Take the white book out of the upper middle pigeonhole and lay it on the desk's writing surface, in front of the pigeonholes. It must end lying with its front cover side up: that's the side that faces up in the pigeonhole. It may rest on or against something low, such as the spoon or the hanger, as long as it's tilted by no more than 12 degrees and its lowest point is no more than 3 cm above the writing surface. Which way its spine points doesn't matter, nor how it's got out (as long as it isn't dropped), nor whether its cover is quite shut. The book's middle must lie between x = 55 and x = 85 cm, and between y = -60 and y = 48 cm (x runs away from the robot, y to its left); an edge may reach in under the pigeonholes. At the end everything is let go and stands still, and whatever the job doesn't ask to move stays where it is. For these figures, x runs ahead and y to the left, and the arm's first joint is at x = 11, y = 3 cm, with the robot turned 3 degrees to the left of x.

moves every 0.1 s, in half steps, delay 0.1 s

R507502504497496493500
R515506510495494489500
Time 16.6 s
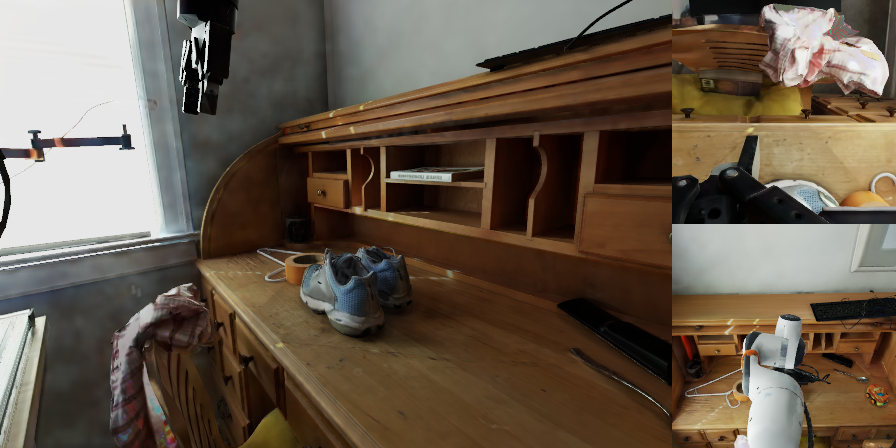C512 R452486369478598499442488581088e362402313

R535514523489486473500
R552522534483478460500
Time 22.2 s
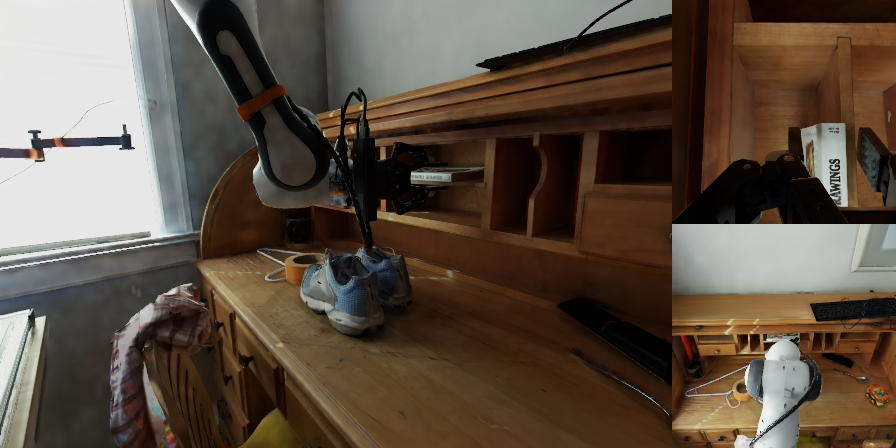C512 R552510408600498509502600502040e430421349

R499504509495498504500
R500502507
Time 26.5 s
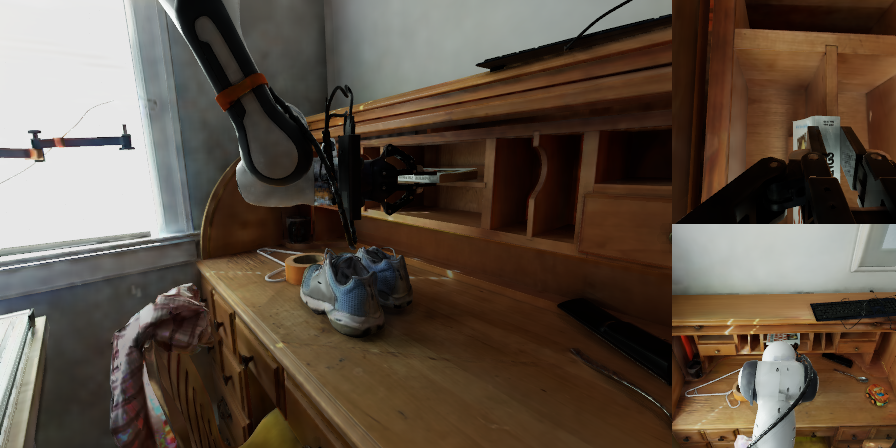C512 R546511405600501510499600498017e425417350

R502496501
R503496502
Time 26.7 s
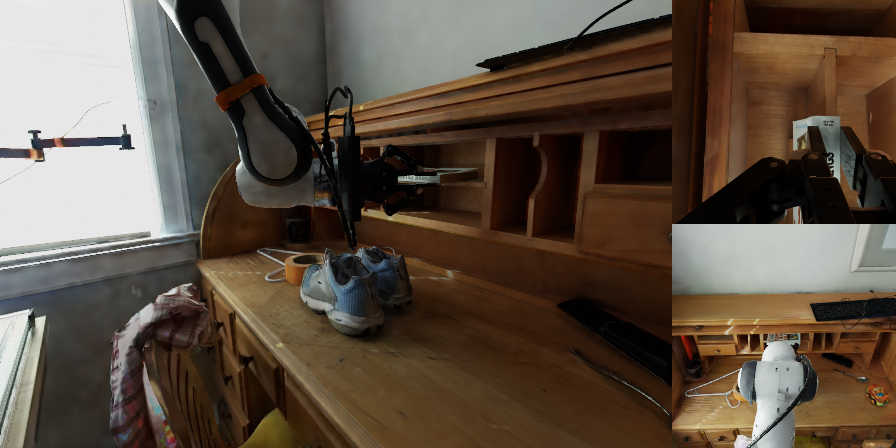C512 R546511404600501509499600499017e425417350

R502496504
R504496505
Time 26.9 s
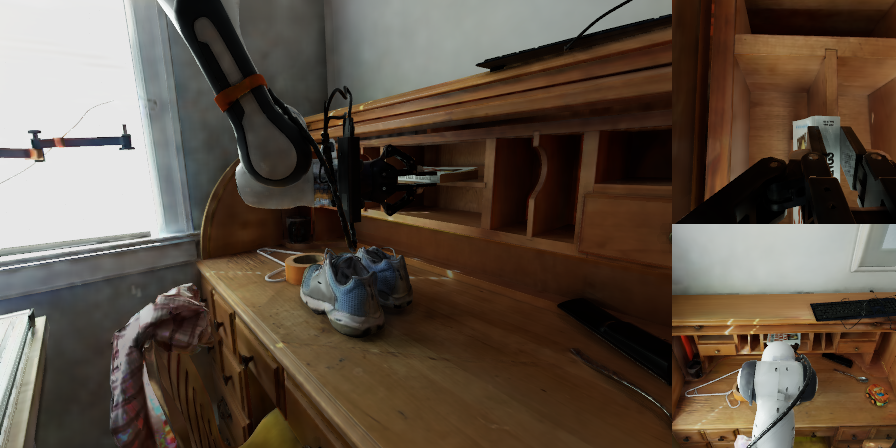C512 R546511404600500509500600500017e425417351

R502498504
R502500504
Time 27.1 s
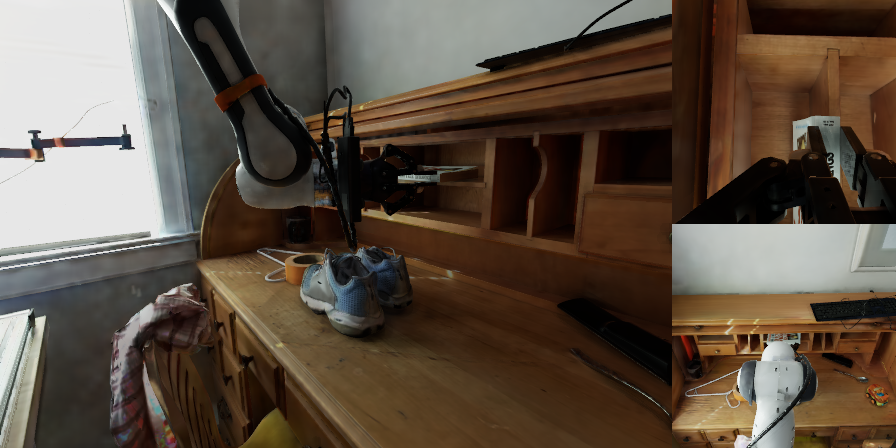C512 R546511404600500509500600500017e425417351

R502500504
R502500504
R502500504500500500519
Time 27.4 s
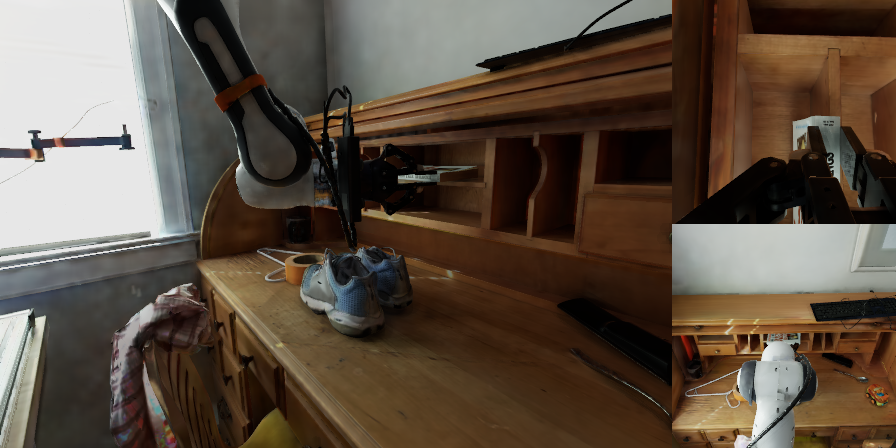C512 R546511405600500509500600500017e425417351

R503500502500500500519
R503500502500500500519
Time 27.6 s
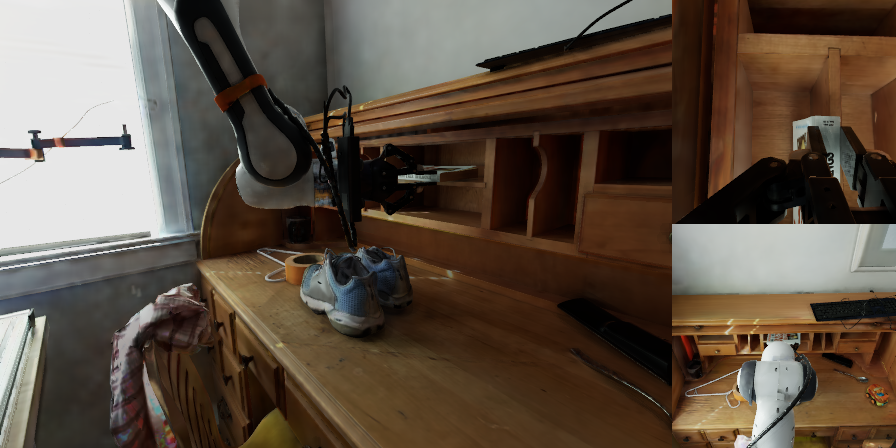C512 R546511405600500509500600500021e425417351

R503502502499500502511
R501504503
